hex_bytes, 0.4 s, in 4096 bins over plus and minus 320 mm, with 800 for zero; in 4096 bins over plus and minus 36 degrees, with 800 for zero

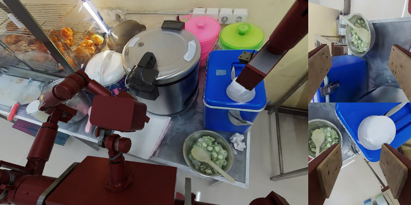R 220 386 299, 3 97 23, 72 -18 67, 37. L -131 567 272, 71 59 -39, -60 79 10, 55. Base. Head -10 66. Camera 841, -12 84 53, 99 15 0

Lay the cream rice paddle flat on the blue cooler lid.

80080080080080080080C7EF83F7C97977EC86A409800800800800800
